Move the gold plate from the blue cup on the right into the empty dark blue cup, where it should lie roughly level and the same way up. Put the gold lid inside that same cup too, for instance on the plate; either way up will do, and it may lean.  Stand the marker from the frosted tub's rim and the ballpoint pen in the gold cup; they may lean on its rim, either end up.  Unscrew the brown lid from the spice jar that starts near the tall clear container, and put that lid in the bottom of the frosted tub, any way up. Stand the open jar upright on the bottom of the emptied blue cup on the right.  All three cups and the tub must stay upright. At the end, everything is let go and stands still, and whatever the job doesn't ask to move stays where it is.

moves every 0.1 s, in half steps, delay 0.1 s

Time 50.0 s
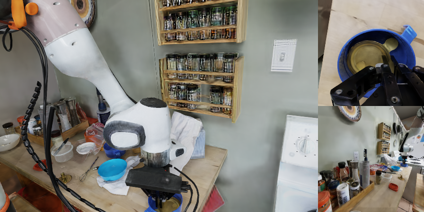C521 R490631376497600500403497525008e414479366

R495398497501502503493
R493390497501502503493
R483374514501512503493
R472360531500522500494
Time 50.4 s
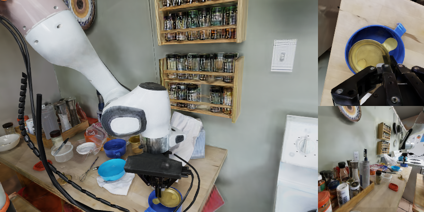C521 R490619377497600501403497525007e406474358

R454370571500540500494
R437386599500556500494
R422416620500566500494
R416440629497570501494
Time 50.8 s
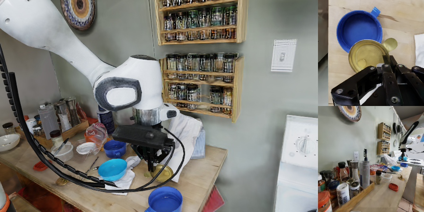C521 R483602391497600503412496546007e396471349

R418464630496572500494
R421480629495574502494
R425488628495574502494
R427492629495576502494
